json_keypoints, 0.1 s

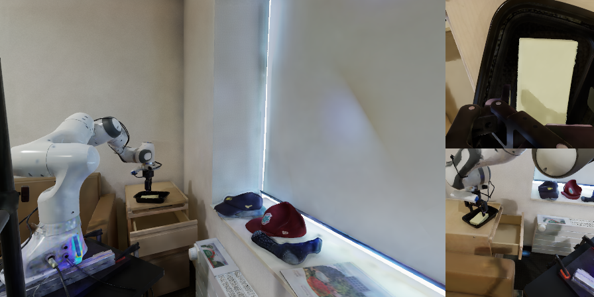R 684 317 39, -1 1 -100, 79 61 0, 85. Camera -366 -812 543, 88 46 -13, 47 -88 1
{"arm": {"points": [685.1, 316.3, 158.8, 642.0, 285.1, 39.0, 725.2, 349.4, 38.5]}}

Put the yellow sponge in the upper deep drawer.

{"arm": {"points": [686.2, 313.2, 142.9, 643.9, 281.8, 23.0, 727.6, 345.2, 22.9]}}
